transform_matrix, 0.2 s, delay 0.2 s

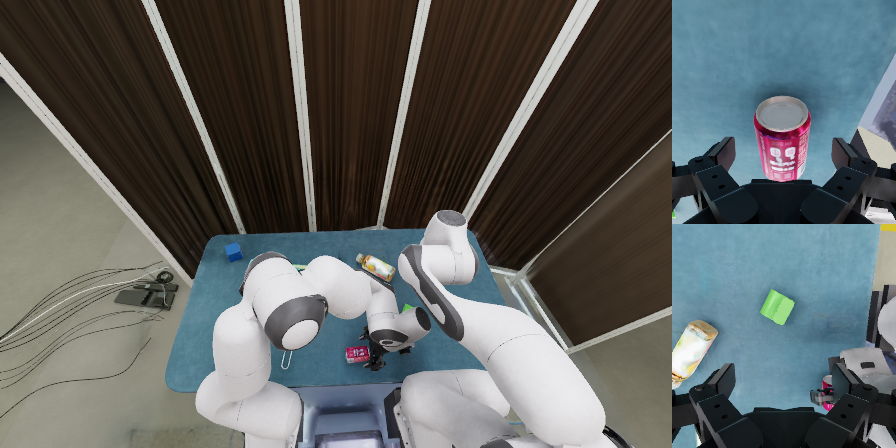R 324 -246 300, -3 1 -100, -100 -1 3, 85. L 179 -70 55, -4 46 -89, -100 -8 0, 85. Camera -87 46 1128, 63 -2 -77, -3 -100 0
right matrix: 0.008 -0.999 -0.034 0.324 -1.000 -0.009 0.014 -0.246 -0.014 0.034 -0.999 0.300; gripper: 0.085
left matrix: 0.069 -0.997 -0.038 0.179 -0.885 -0.078 0.458 -0.070 -0.460 0.002 -0.888 0.055; gripper: 0.085

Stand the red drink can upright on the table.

left matrix: 0.071 -0.997 -0.037 0.179 -0.887 -0.080 0.454 -0.062 -0.456 0.001 -0.890 0.037
